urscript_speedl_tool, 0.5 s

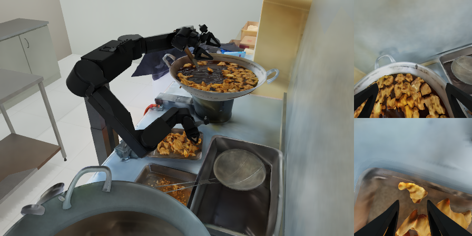R 99 888 1098, 34 94 6, 15 1 -99, 41. L 181 443 1214, 88 35 -32, -43 31 -85, 99. Camera 924, 0 56 83, 100 0 0

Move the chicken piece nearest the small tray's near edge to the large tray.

speedl(in_tool([-0.009, -0.002, 0.028, -0.01, 0.01, 0.02]), a=5) # right
rq_move(146) # right
speedl(in_tool([0.000, 0.000, 0.000, 0.00, 0.00, 0.00]), a=5) # left
rq_move(3) # left
